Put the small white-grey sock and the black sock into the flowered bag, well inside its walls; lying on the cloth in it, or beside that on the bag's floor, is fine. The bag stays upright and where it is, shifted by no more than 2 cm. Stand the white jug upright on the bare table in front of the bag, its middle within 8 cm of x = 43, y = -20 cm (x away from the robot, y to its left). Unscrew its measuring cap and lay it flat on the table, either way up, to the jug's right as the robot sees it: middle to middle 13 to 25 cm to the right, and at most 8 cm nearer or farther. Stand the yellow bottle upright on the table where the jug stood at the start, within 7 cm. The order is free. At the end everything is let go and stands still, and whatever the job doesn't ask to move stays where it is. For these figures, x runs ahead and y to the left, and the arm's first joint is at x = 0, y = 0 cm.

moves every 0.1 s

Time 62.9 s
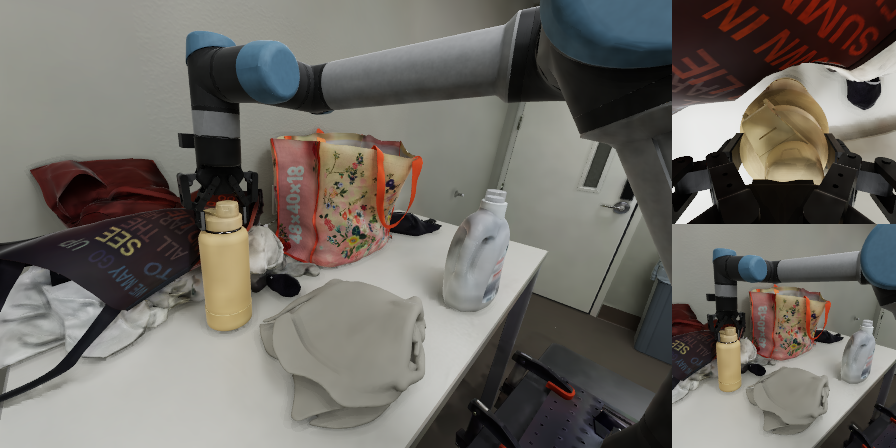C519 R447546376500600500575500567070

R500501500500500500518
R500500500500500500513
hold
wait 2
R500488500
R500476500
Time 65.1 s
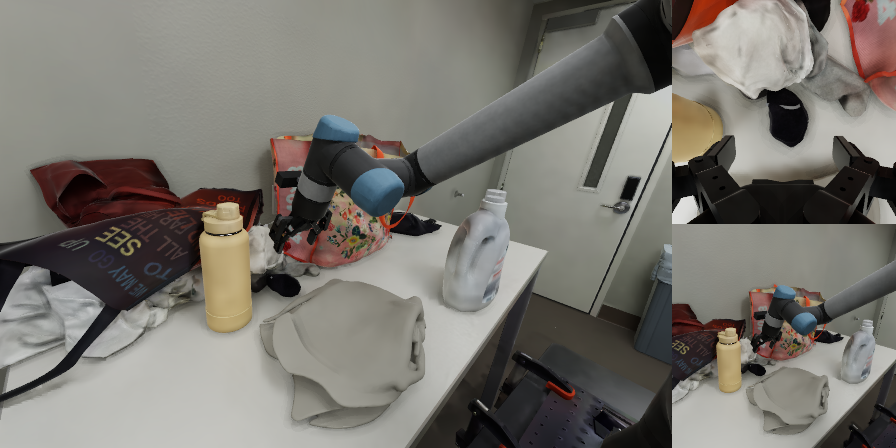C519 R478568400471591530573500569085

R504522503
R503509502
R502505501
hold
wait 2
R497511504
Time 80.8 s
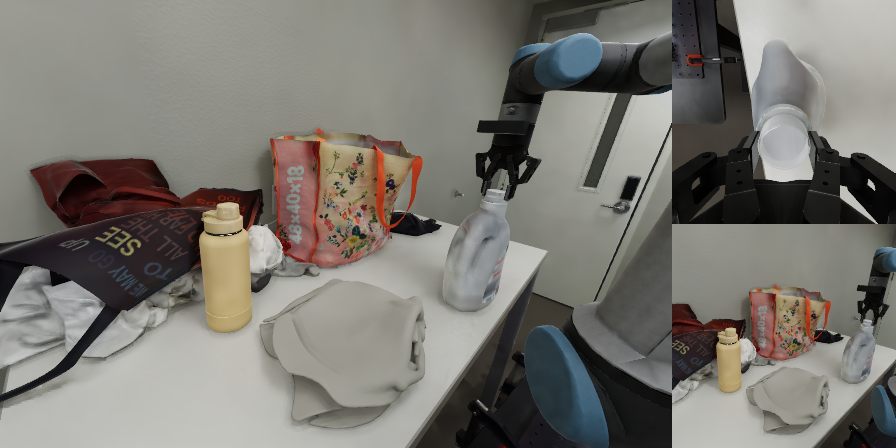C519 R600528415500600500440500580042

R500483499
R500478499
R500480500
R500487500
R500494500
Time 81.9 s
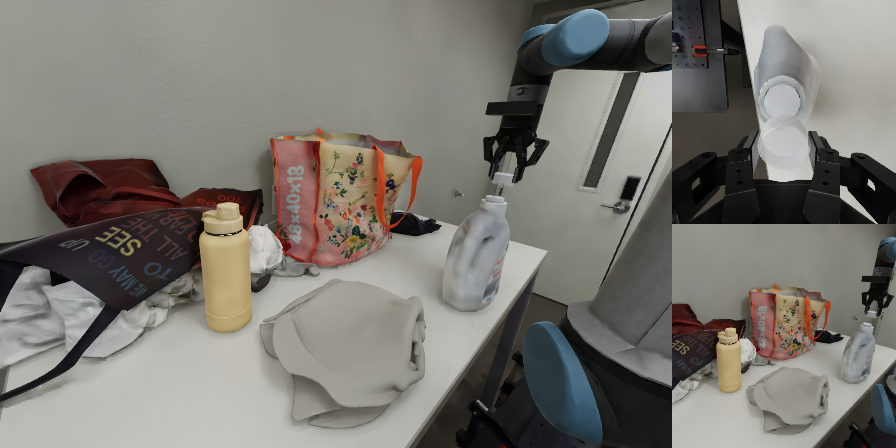C519 R606519421500600500440500580042

R537522534
R537540534
R534556531
R531560528
R528563524
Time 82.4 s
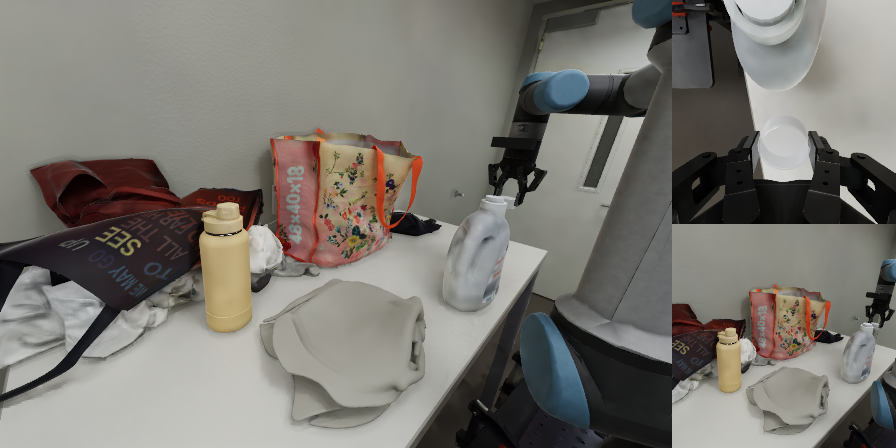C519 R622538436500600500440500580042

R527565524
R525566522
R524567521
R522568519
R521569519
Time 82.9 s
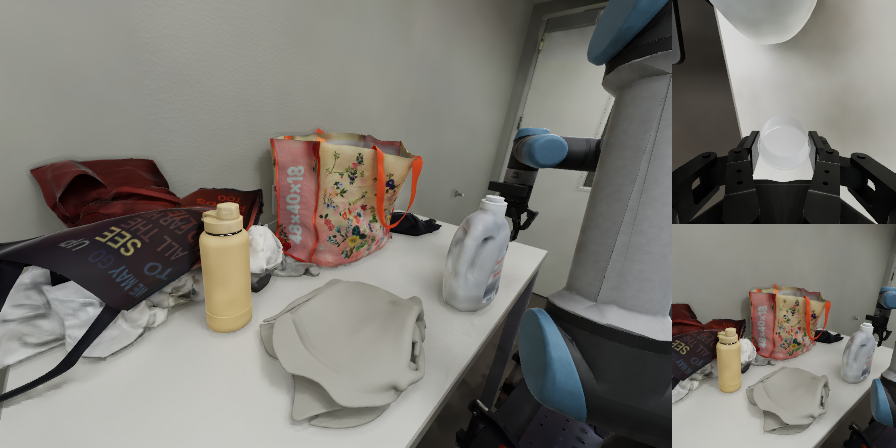C519 R633568446500600500440500580042

R517563515
R515557512
R508548506
R505543503
R501531499
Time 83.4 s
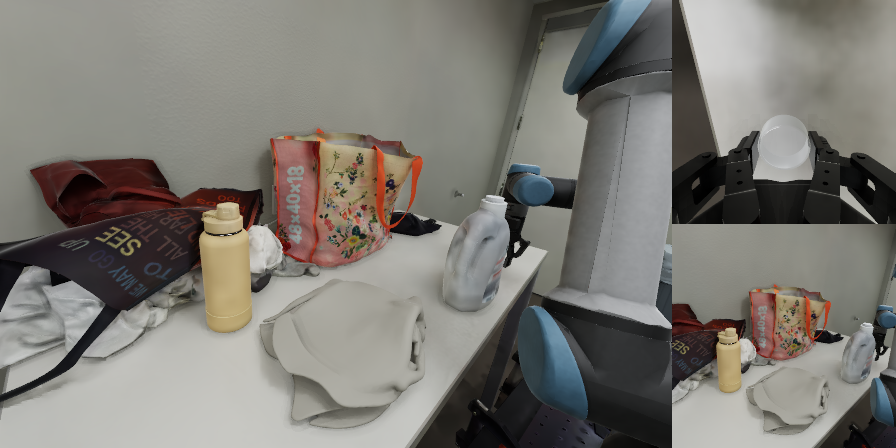C519 R638590450500600500440500580042

R500523499
R500516498
R500515499
R500510499
R499506499
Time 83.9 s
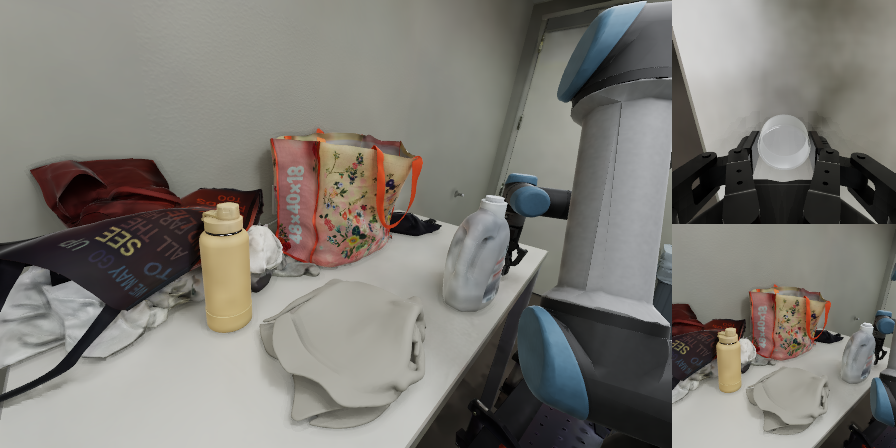C519 R638596450500600500440500580042

R499502498
R499502498
hold
hold
R500500500500500500533
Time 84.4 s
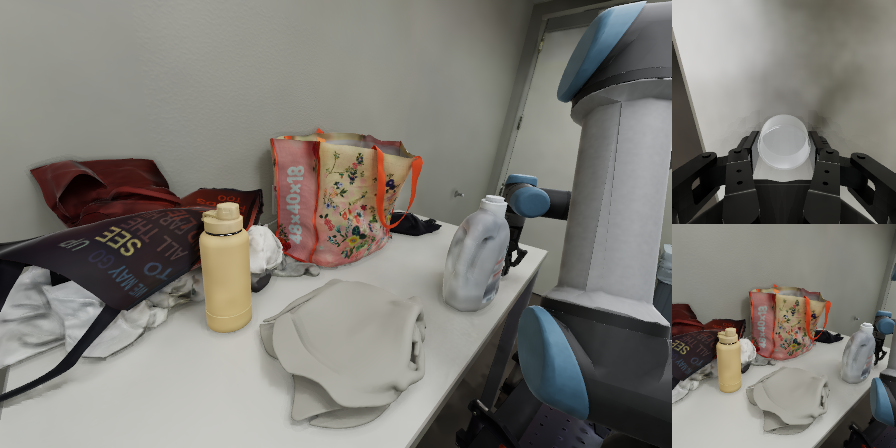C519 R638597450500600500440500580042

R500500500500500500533
R500500500500500500533
R500500500500500500526
R500493500500500500513
R500487500
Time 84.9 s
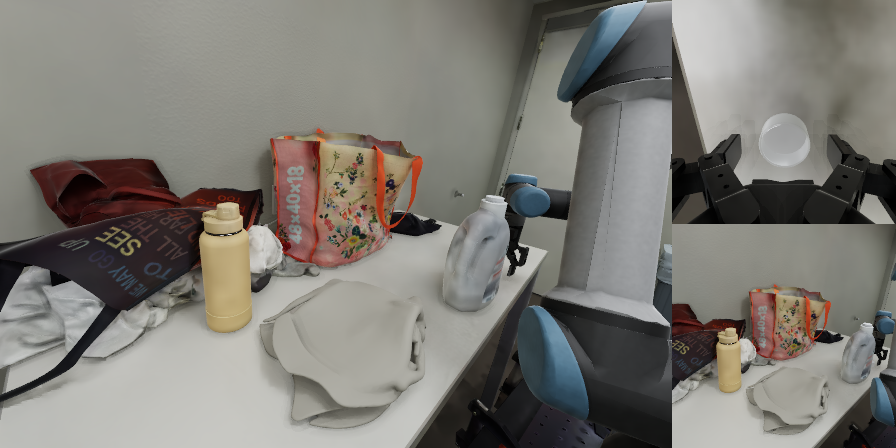C519 R637596450500600500440500580075

R500472501
R501461501
R501446502
R501440501
R501443502
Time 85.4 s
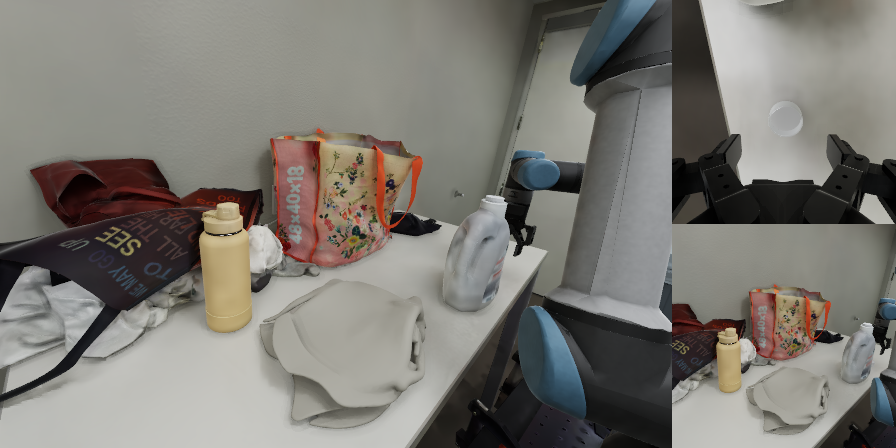C519 R637577450500600499440500580075

R500451501
R500466501
R500475501
R501487501
R501491501
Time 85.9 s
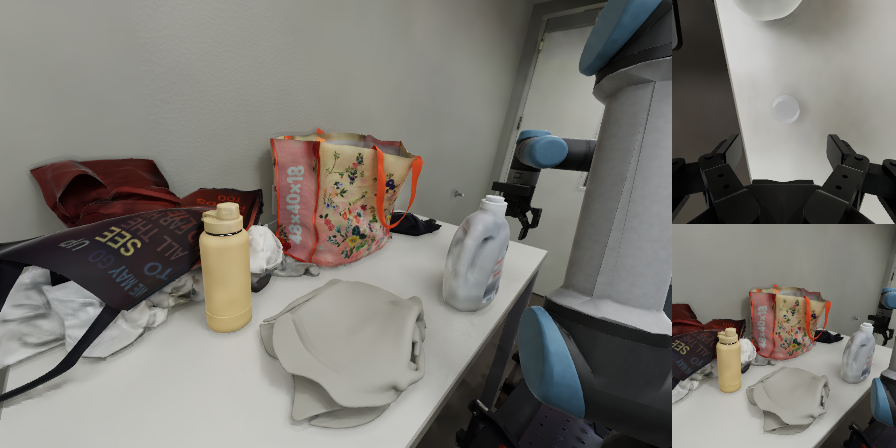C519 R637566450500600499440500580075

R501495501
R500495501
R500495501
R500496501
R501497501
hold
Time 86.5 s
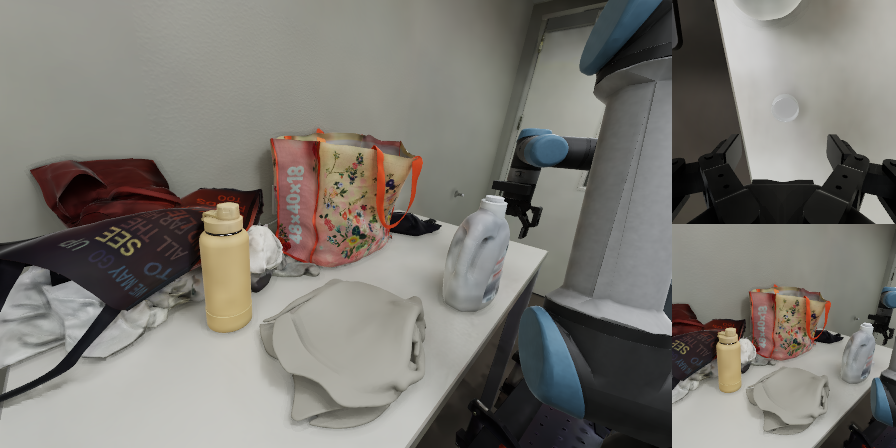C519 R638565450500600500440500580075

hold
hold
hold
hold
hold
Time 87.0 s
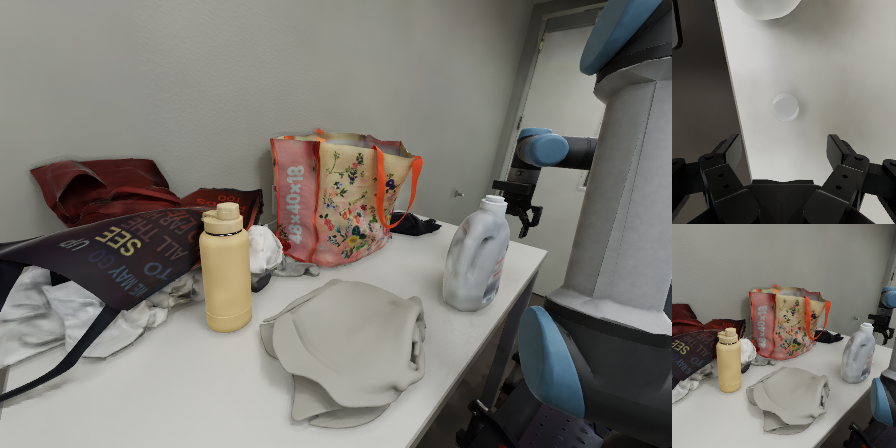C519 R638564450500600500440500580075

hold
hold
hold
hold
hold
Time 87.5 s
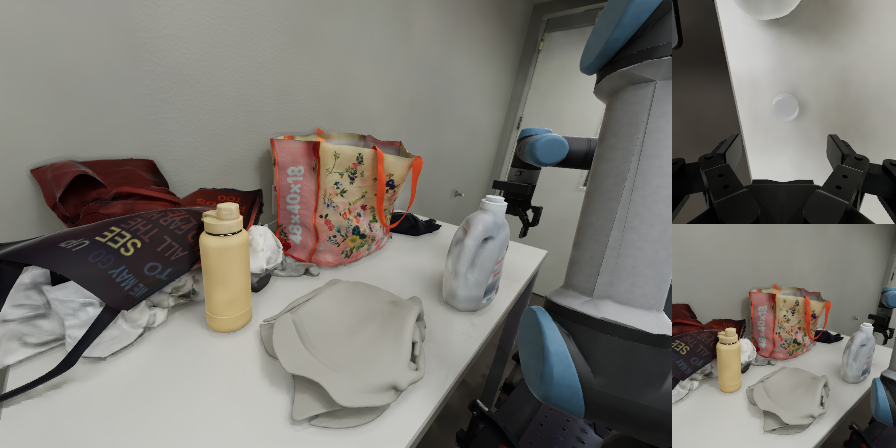C519 R638564450500600500440500580075

hold
hold
hold
hold
hold
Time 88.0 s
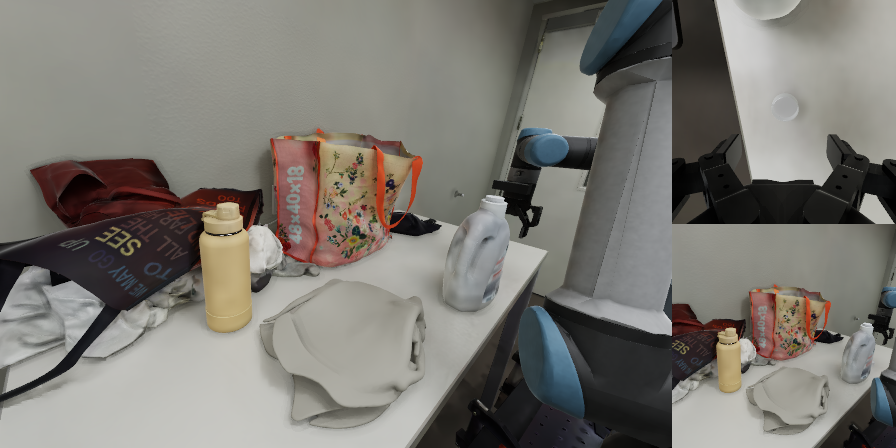C519 R638564450500600500440500580075

done
